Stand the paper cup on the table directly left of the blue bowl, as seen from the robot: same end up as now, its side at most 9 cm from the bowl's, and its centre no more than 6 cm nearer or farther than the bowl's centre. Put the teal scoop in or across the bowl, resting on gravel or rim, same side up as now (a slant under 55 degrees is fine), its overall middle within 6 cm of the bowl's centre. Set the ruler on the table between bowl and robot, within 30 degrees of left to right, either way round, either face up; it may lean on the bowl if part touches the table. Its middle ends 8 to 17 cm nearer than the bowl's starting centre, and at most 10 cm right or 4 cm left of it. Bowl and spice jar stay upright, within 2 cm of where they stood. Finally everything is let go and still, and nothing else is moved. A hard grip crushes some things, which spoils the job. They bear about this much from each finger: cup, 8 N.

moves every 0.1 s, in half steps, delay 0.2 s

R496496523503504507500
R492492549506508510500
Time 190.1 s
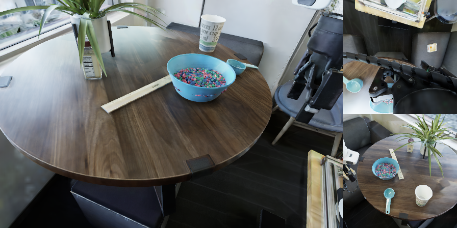C542 R566557321497599489466489406088e681478289

R486488590511514521500
R484484623515518525500
R486482643520520528500
R490480650522518529500
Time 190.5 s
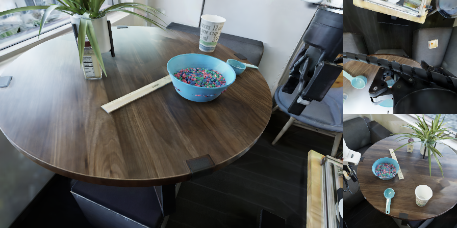C542 R563556330489599493462489408088e681478289

R490480650524518530500
R489480647525520529500
R489480647526520527500
R486482648527520525500
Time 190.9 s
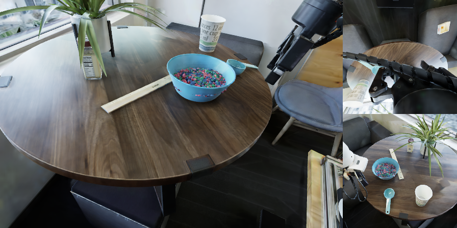C542 R560552352472596505453491412088e680478288

R483484649527520525500
R482484650528520524500
R483486653528520524500
R483486653529520522500
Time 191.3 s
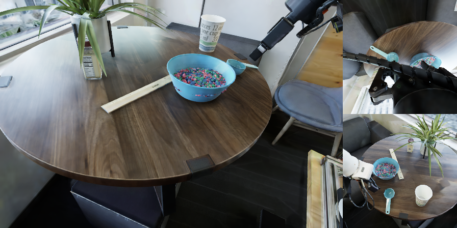C542 R556548373459589521443493418088e677477289

R483484653530522520500
R482484655530522520500
R479480655530522520500
R477480656528524519500
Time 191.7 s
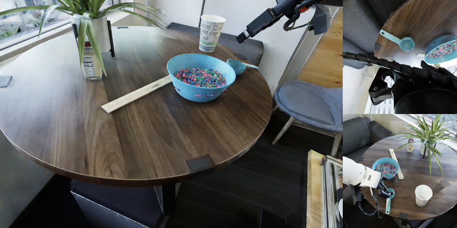C542 R554546394451579538435496424088e669474294

R477482640526522515500
R477484624522520513500
R480490584514514508500
R483492548507508504500
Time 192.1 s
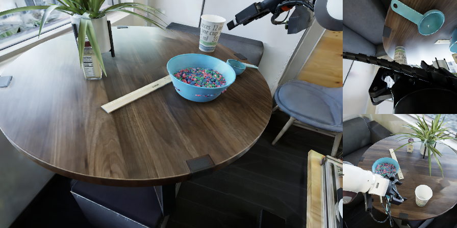C542 R552543414449567554427500431088e660473300

R487492525503504502500
R492490514
R496490511
R498492511
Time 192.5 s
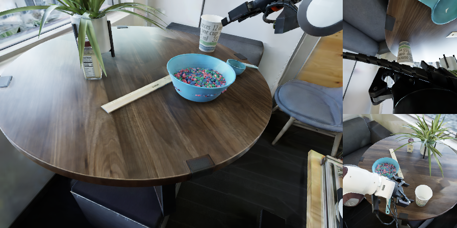C542 R550543419449565556426500433088e655473303

R499496509
R499498506
R500500504
hold
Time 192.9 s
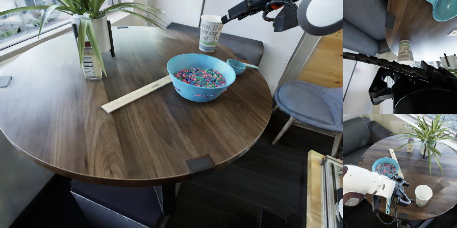C542 R550542420450565557425500434088e654473303

hold
hold
hold
hold
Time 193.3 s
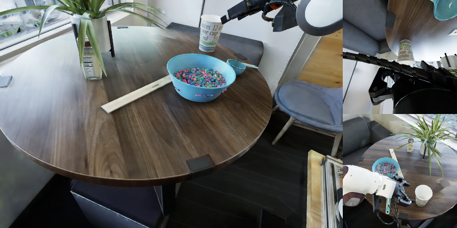C542 R550542421450565557425500434088e653473304

R487522513
R475546530
R475546530
R466554541
R461552546
R457550549
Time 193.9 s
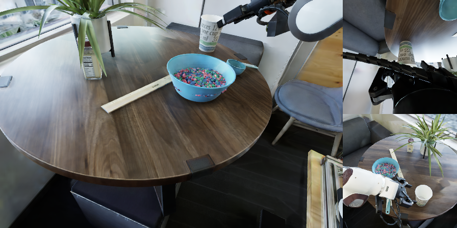C542 R547548424450565558425501434088e649473309

R455548548
R459540541
R464532537
R476520525
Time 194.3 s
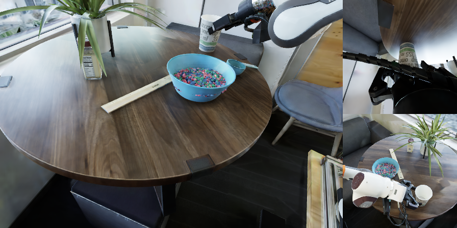C542 R542556430450565557424499435088e641475315

R485508514
R495502509503498499494
R500498504503498499494
R502498501501498498495
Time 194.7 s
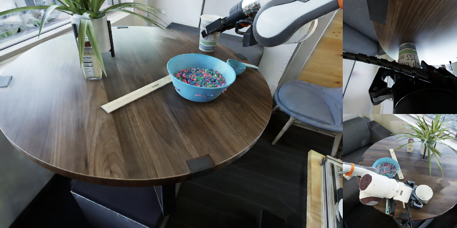C542 R539558433450565557424499435087e637477319

hold
hold
hold
hold
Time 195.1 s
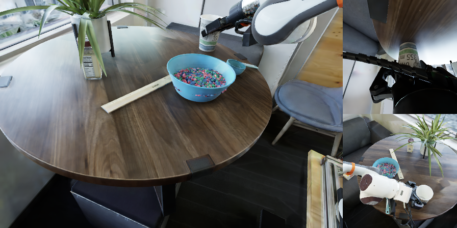C542 R539558433450564558424500435082e636477319

hold
hold
hold
R499486497
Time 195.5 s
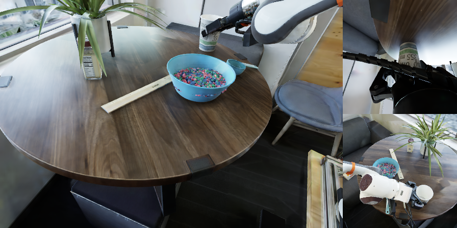C542 R539558433450564558425500434082e636477319

R499470497
R499452497
R503440495
R510422492
R511408490
